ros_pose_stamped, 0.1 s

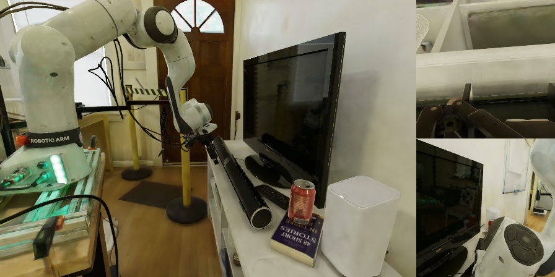R 610 232 32, 38 -18 -91, 39 92 -1, 87. Camera 167 -666 433, 39 88 -27, 92 -40 0
pose: {position: {x: 0.6103, y: 0.2317, z: 0.0318}, orientation: {x: 0.193, y: 0.957, z: -0.050, w: 0.209}}
gripper: {position: 0.0874}

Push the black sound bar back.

pose: {position: {x: 0.6120, y: 0.2354, z: 0.0215}, orientation: {x: 0.195, y: 0.957, z: -0.047, w: 0.212}}
gripper: {position: 0.0876}
